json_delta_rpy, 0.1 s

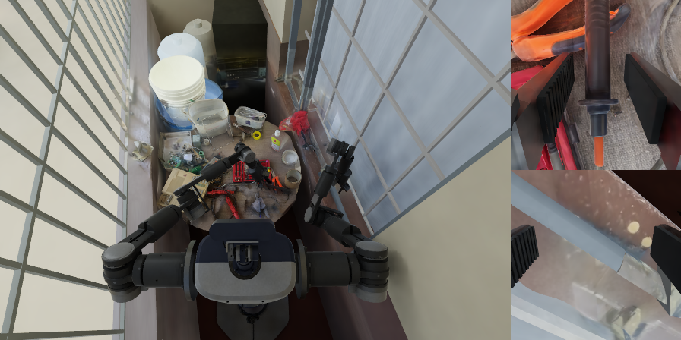R 462 -428 115, 2 -3 -100, 68 74 -1, 74. L 520 -96 33, -12 -41 -91, -97 26 1, 36. Camera -151 -33 1369, 50 0 -87, -1 -100 -1

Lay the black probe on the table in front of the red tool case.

{"left": {"position": {"x": -0.3, "y": -0.3, "z": 0.2}, "rotation": {"roll": -0.1, "pitch": 0.2, "yaw": 0.1}, "grip": 0.14}}
